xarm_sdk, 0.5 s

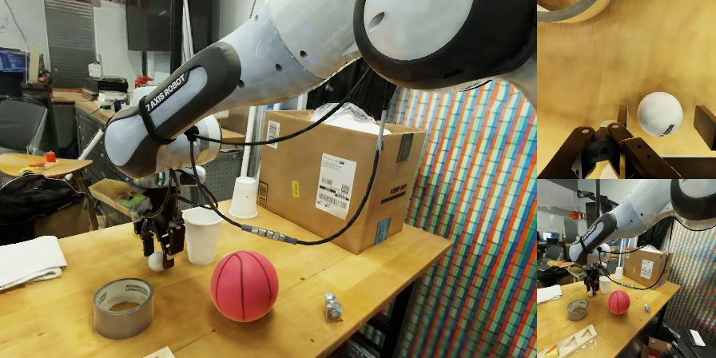R 687 111 26, -1 0 -100, 98 19 -1, 59. Camera 122 364 407, 69 -66 -30, -67 -74 10
arm.set_servo_cartesian([687.4, 111.2, 26.1, -179.6, 0.1, 100.8])
arm.set_gripper_position(597)

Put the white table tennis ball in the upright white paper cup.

arm.set_servo_cartesian([686.9, 112.2, 36.8, -179.5, 0.0, 101.4])
arm.set_gripper_position(394)
